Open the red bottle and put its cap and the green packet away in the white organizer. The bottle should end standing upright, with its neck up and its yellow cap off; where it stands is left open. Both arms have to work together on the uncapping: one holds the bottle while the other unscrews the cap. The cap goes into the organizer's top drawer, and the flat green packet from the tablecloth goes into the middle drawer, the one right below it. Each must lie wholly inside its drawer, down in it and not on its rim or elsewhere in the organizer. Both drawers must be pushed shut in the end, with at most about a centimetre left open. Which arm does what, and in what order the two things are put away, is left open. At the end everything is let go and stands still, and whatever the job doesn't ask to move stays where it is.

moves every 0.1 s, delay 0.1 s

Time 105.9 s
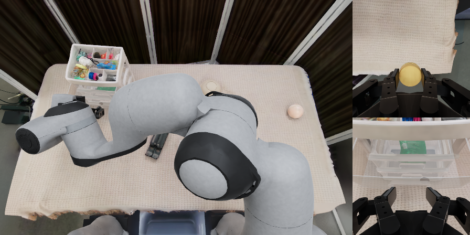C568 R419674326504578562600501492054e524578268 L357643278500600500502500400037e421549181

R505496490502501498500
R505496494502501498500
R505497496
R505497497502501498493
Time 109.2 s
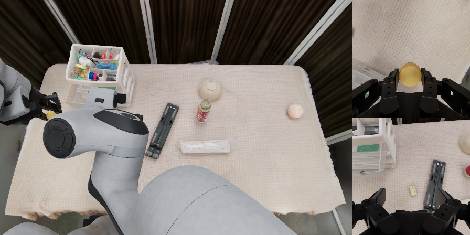C568 R464648309508587548599498488085e541545210 L399649310500600500407500465037e414547199

R553479498502496502500 L541512558500540501490
R542484496501495502500 L538515560500531502490
R522491496501495502500 L527515554500520503490
R507494496501495502500 L517514547500512504490
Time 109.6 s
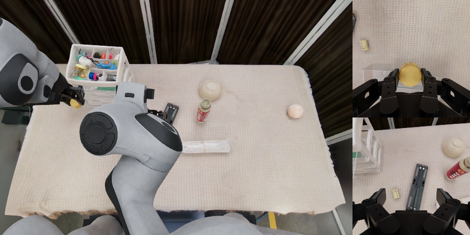C568 R483643309508587549599498487085e545546193 L417653326504600500400504503037e420545214

R496497497501495502500 L504509534500507504490
R492498499500495501500 L496504523501505504490
R491498500500495501500 L492499515501504503490
R492498501500495502500 L493497511501504501490
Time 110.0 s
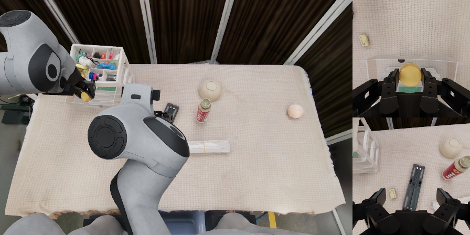C568 R484642308508587549599498488085e546547191 L419656332500600499400500506037e427545224

R492498501500496502500 L495496509501504500490
R495499501500497501500 L496497507501503500490
R497501500 L497498506
R498502500 L499500504
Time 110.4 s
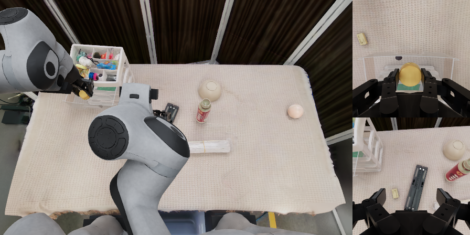C568 R483641309505586550600499491085e547547191 L417655334500600500400500508037e428545225

R499502500 L500501502
hold
hold
hold
